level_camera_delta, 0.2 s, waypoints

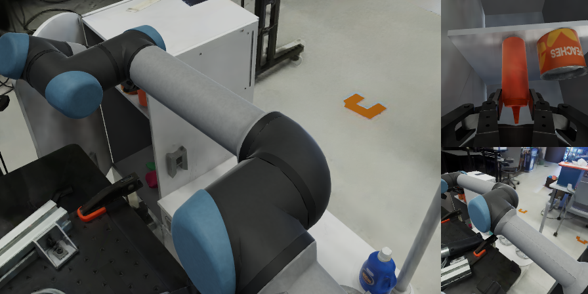R -172 606 842, 60 55 59, -64 -11 76, 31. Camera 914, 0 70 71, 100 0 0

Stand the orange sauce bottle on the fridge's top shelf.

R503501502500500500469
